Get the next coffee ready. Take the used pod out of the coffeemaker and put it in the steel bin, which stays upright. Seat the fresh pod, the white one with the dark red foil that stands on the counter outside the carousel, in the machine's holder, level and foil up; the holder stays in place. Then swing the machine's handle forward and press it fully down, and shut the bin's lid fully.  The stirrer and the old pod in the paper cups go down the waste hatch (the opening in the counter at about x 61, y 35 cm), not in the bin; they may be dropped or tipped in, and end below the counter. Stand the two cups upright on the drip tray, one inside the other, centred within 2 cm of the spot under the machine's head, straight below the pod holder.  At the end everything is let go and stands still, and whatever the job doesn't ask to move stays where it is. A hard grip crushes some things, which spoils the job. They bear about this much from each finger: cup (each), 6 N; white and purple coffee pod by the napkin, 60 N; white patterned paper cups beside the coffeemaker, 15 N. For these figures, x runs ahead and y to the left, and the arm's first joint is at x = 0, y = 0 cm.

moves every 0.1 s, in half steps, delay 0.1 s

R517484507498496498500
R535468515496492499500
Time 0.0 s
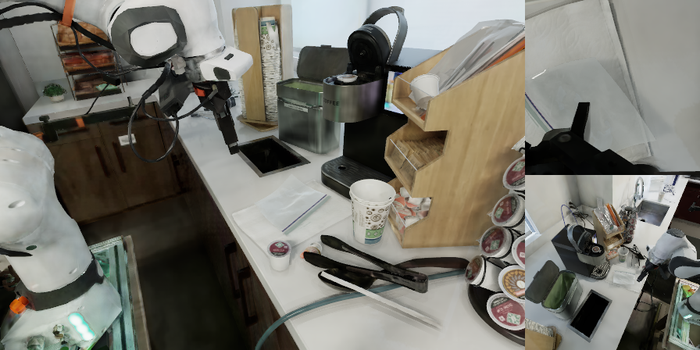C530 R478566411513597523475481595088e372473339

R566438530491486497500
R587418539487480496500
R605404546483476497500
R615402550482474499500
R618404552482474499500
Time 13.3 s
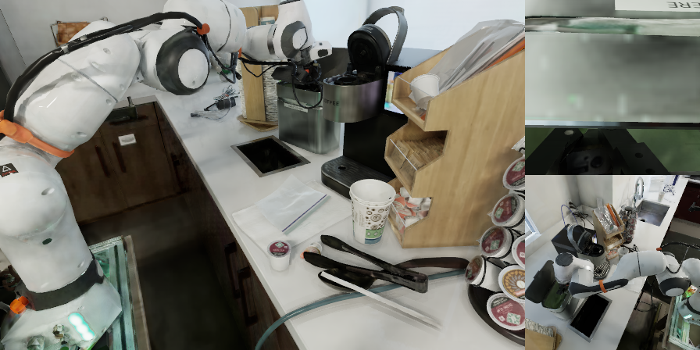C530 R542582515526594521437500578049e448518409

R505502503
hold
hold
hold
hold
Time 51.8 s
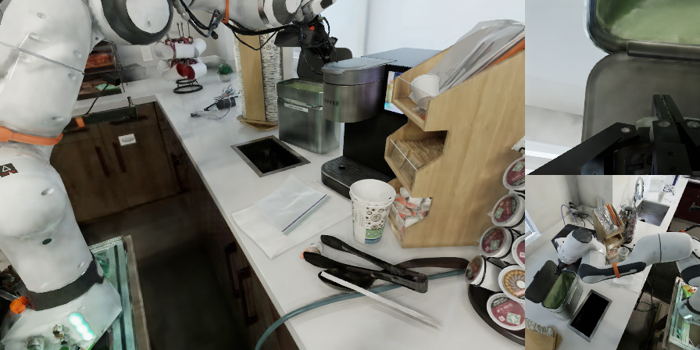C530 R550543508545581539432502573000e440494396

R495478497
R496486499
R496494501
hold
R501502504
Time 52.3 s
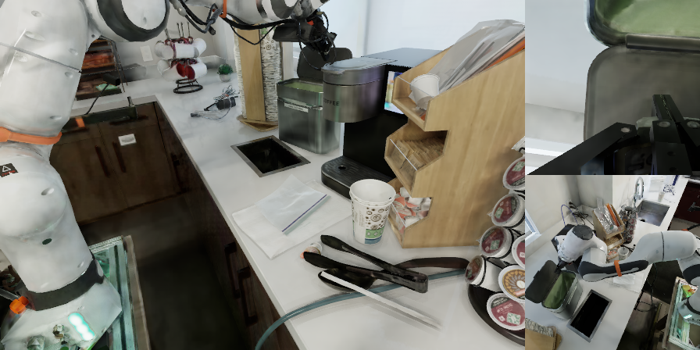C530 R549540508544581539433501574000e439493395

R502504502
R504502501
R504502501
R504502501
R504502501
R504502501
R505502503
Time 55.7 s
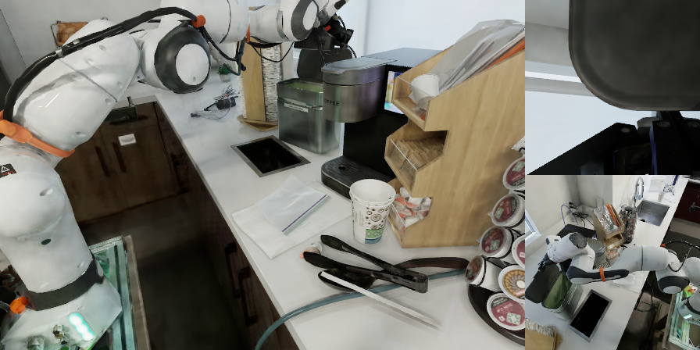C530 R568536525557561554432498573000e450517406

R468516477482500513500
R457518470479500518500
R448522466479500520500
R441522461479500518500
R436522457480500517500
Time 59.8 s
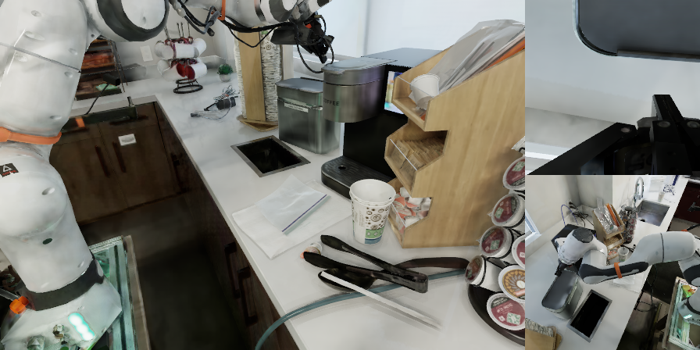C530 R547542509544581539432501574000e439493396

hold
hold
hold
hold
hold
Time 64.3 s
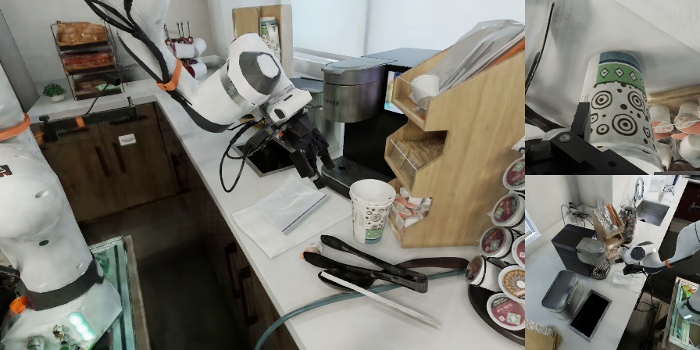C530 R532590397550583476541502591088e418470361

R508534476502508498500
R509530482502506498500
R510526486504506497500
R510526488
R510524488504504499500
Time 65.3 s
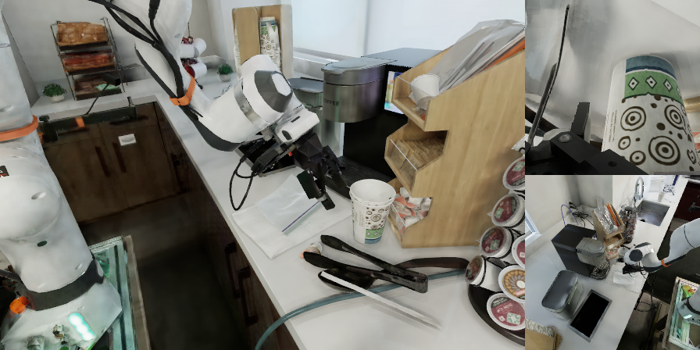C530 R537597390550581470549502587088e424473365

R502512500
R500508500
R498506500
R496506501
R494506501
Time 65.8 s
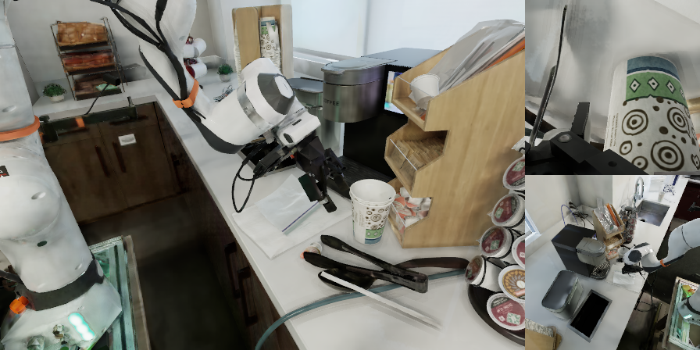C530 R538598389550581470550501586088e425473366

R494506501
R494504501
R492504501
R492502501
R492502501
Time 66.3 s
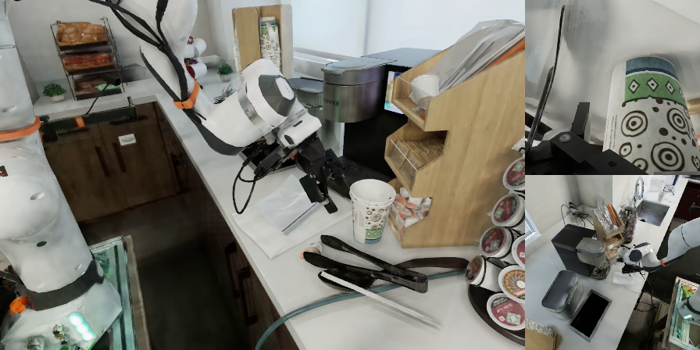C530 R538599389550582471550500587088e425473366

R492500501
R494498501
R496498501
R498496498
R498496498
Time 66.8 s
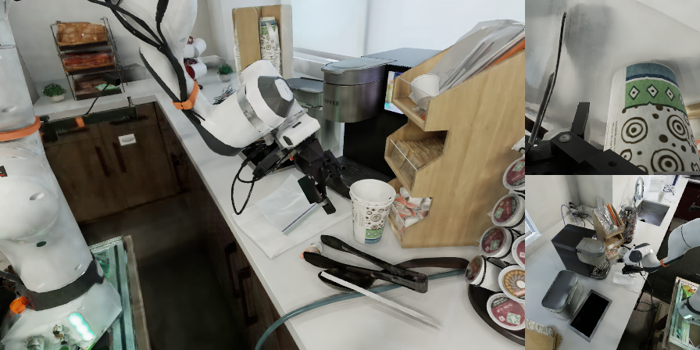C530 R537599390550582471550500587088e425473366

R498496498
R498496498
R498496500
R498496500
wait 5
R517498495
R533498493
R549496488
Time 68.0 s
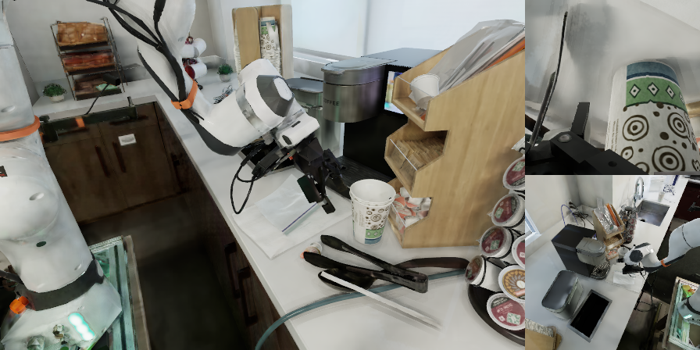C530 R537599389550582471550500587088e425473365

R559498487
R551504492
R549510492
R548514494
R548514494
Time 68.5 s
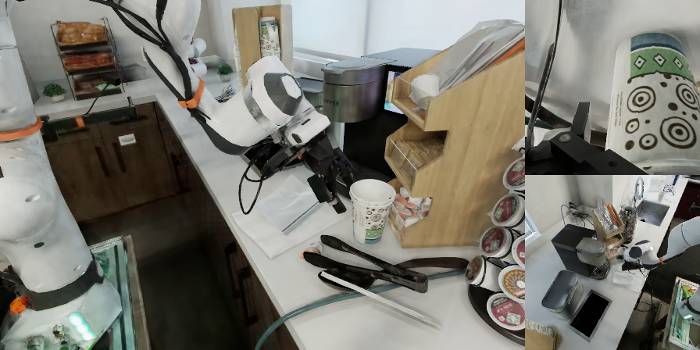C530 R543597386551581471551500586088e427474365

R542512497
R538512496
R536512494
R533512493
R535512490
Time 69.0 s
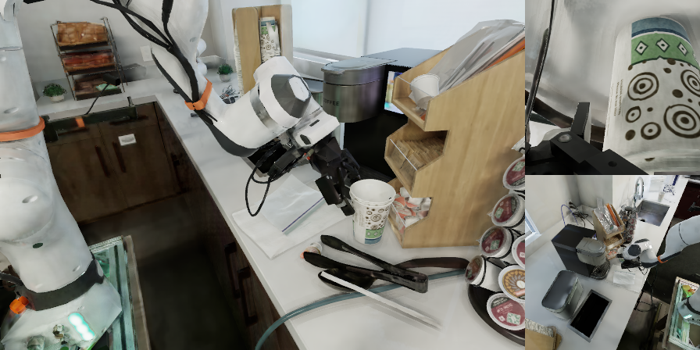C530 R546597384550581470551500586088e429475366

R535512490
R531512493
R528512498
R525510502
R521510505
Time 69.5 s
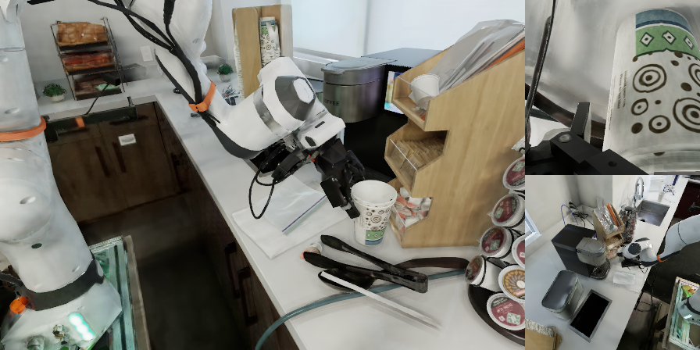C530 R548597382550581471551500586088e430475366

R521510505
R521510503
R519510503
R515508504
R509506503
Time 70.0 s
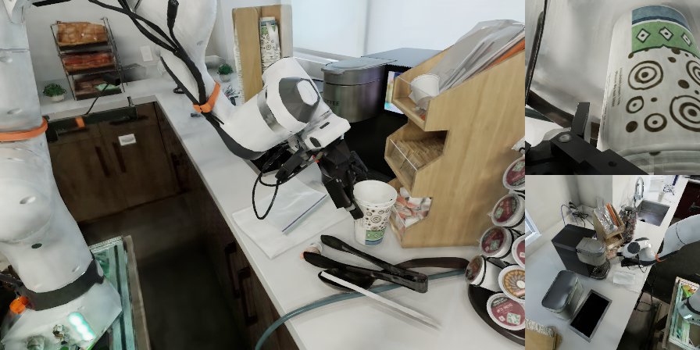C530 R550598382550582471550500587088e431476367

R503502504
R498498502
R494496503
R494496501
R494496501
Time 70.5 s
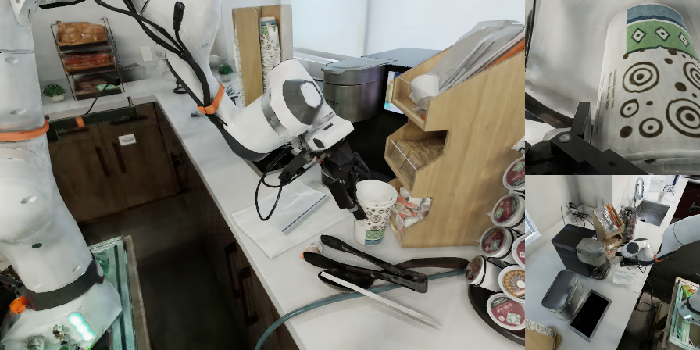C530 R551599383550582471549501587088e433477368

R496496499
R496496499
R495496497
R495496497
R496496499
R496496499
R494498499
R494500499
R493502497
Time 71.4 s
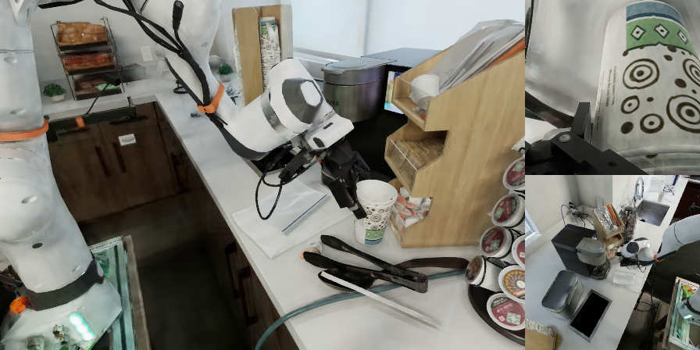C530 R551598383550582471549500587088e432477368

R493502497
R496502499
R496500499
hold
hold
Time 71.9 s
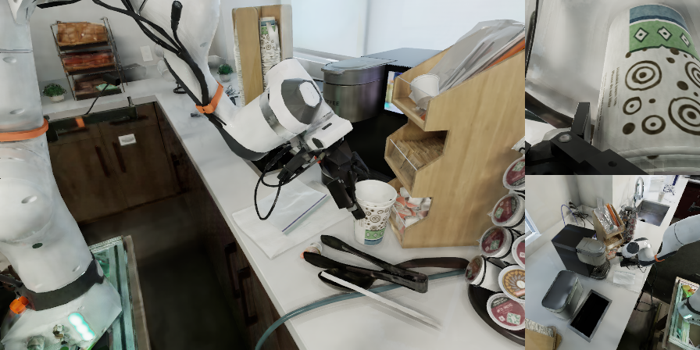C530 R550598382550582471550500587088e432477367

hold
hold
hold
R502500500500500500493
R502500502500500500493
R502500502500500500495
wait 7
R502486502
R503474504
R503458506
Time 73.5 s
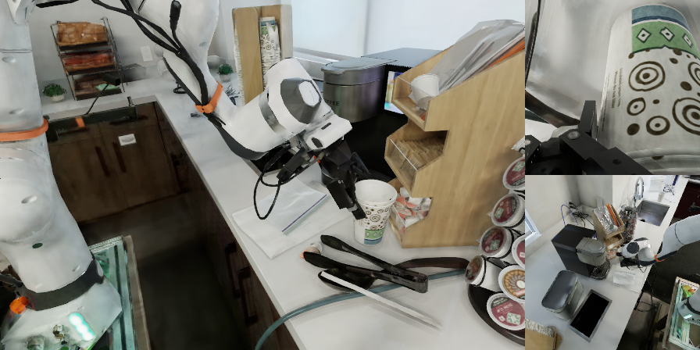C530 R550597383549582471550500586082e431476367

R503444506
R505454503
R502468502
R502484500
R502496498
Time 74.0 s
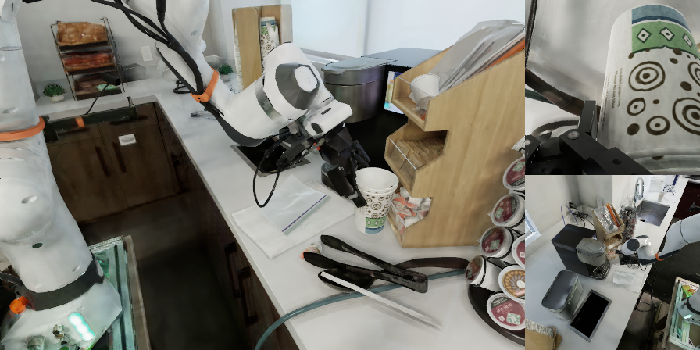C530 R550591384550582471550500586082e428474365

hold
hold
R482494515498494502500
R465490532500492502500
R443484550500490500500
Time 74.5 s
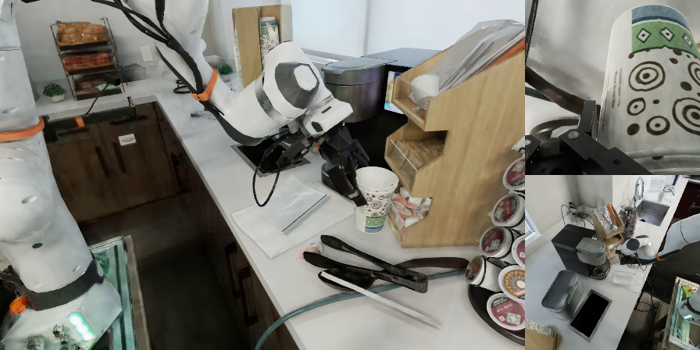C530 R550591385550582472549501587082e427474365

R427480560500490500500
R421478565500488500500
R421478565502490498500
R426480567502490498500
R430484568501490496500
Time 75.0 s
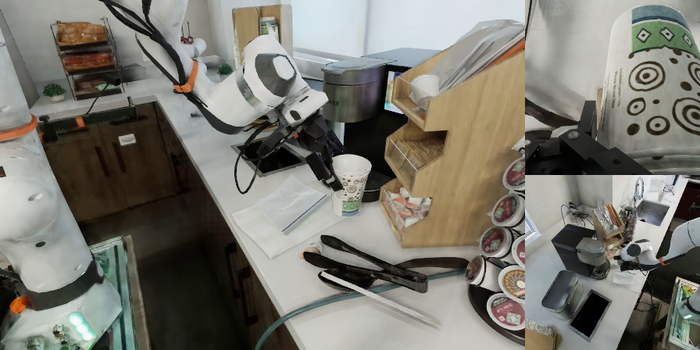C530 R536588400551583476540502591082e420471364

R436486571501490496500
R441490574501492496500
R445490576501492496500
R447492575501492496500
R450492577501492496500
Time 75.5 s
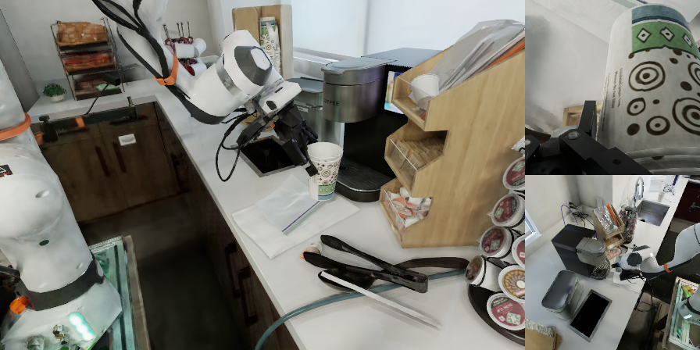C530 R527587414552583480534502594082e416470364

R450494577501492496500
R450494579501492496500
R450494579502492498500
R456488582496490499500
R463484585492488499500
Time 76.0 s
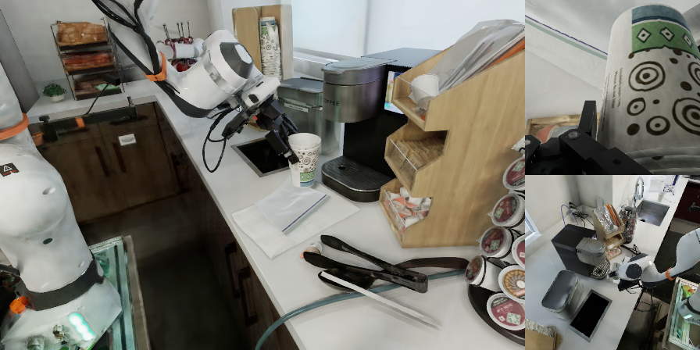C530 R517586429554582483526503597082e414470366

R475476587478484501500
R488472591468478503500
R500474589459476507500
R510478590455474507500
R516484589452474506500
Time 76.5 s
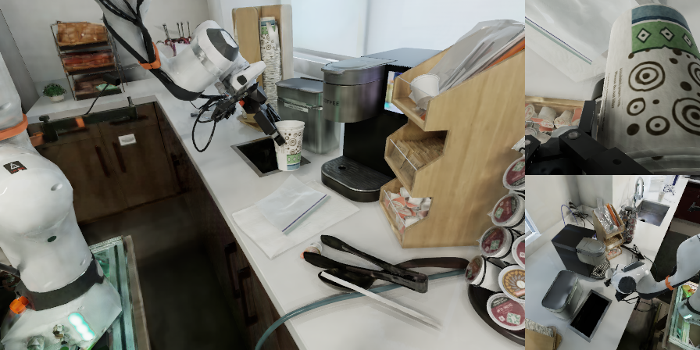C530 R510579443555579474512523597082e414472372

R520486588452474504500
R520488586452474502500
R522488586451474500500
R523486583451474496500
R527484581450472492500
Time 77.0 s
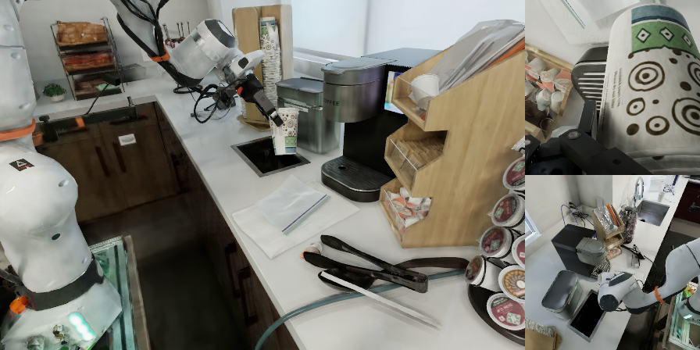C530 R509575455558571461495551586082e418477385

R528486576450472490500
R530486574449472488500
R529488570451472486500
R529488568451472484500
R529490564452470481500
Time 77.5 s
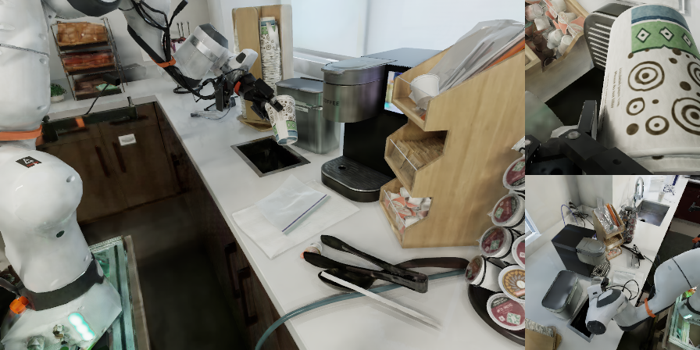C530 R509571465568555452484575564082e420484397

R526490561454472481500
R524494547467478483500
R525496543467480483500
R524494539469478481500
R526494534471480482500
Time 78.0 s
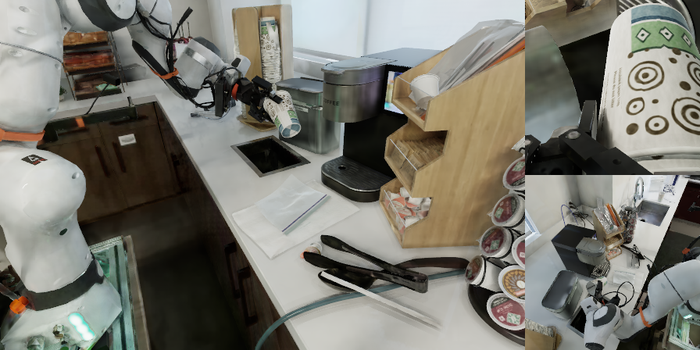C530 R510570471579538451483589542082e419489404

R522496535468478479500
R522496535464474475500
R521498531471478480500
R518502525468476479500
R517500520466474475500
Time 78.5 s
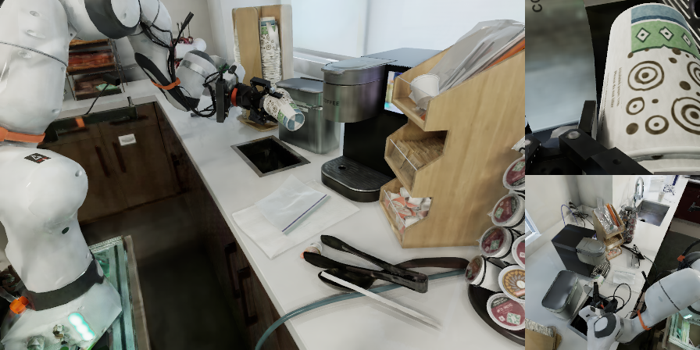C530 R511569475587522455487597522082e418493408

R517498518461470470500
R513500516458468468500
R510502515458466466500
R508502515458466466500
R506502513460466464500
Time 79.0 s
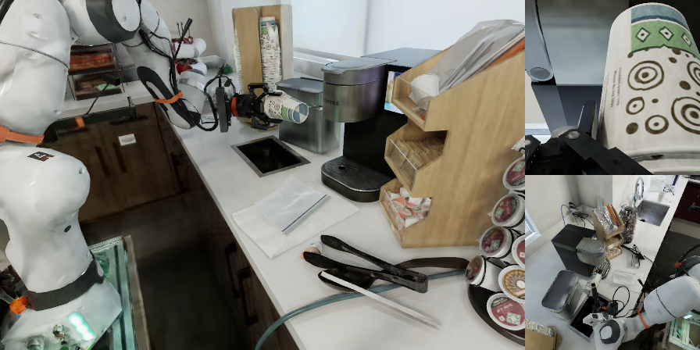C530 R512568477594497467502600496082e416495411

R506502513462466464500
R504502514462464464500
R502504514462464464500
R500506512474470474500
R500508512485478484500
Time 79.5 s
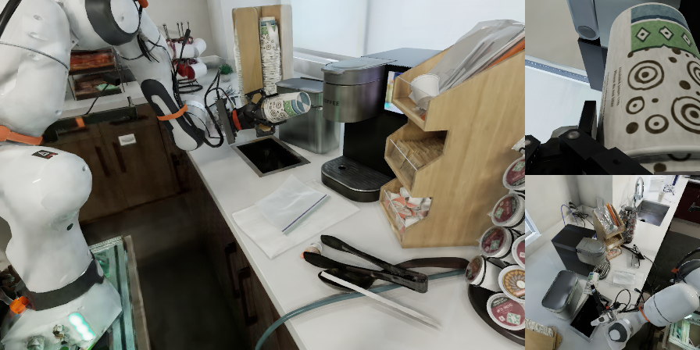C530 R513567477595472487524593474082e415497413

R498508514494484491500
R498504514501488494500
R498506514501488496500
R500508514502488498500
R502510510502490498500
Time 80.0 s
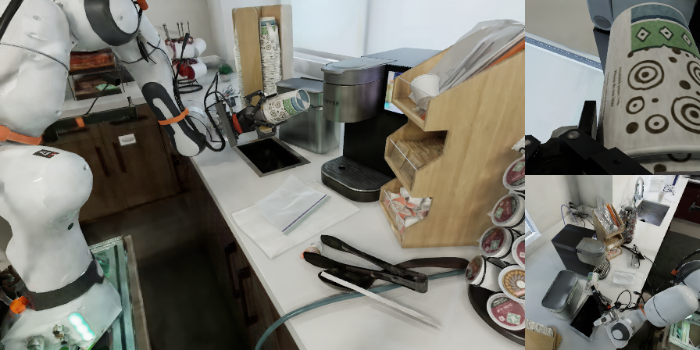C530 R513566478594468491529592472082e414497414

R503512508502492500500
R505512505
R505508503
R503504504
hold
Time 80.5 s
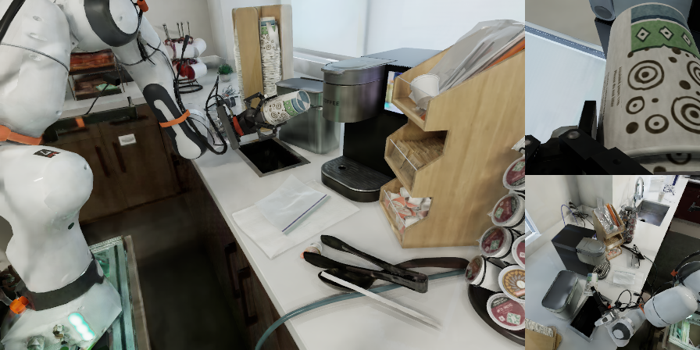C530 R513568478594467494530592474082e414498414

hold
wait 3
R501500496510508511500
R503502493519512519500
R502504488529520530500
R502502486536524537500
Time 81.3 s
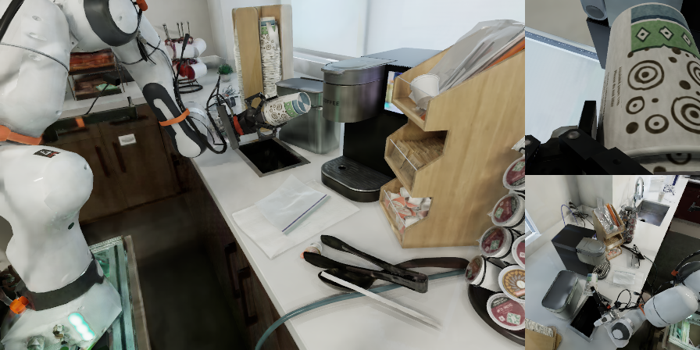C530 R513569478596473490524595479082e414496413

R501504482539524538500
R503506479541524540500
R506512475542524538500
R505514471544526537500
R505516471546526535500
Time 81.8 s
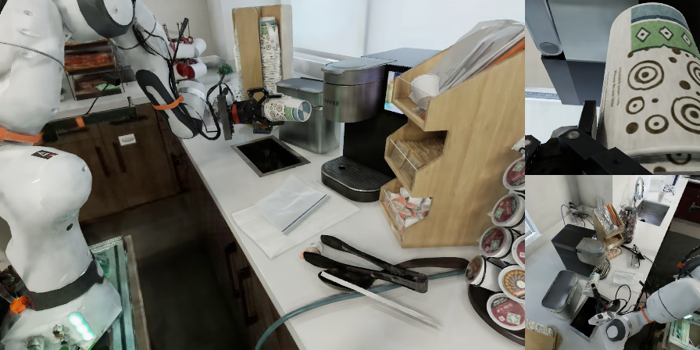C530 R514569476597499474502600501082e415492409

R503518471546524535500
R501518469546524533500
R501518467547524531500
R499518468549524529500
R499518468549524527500
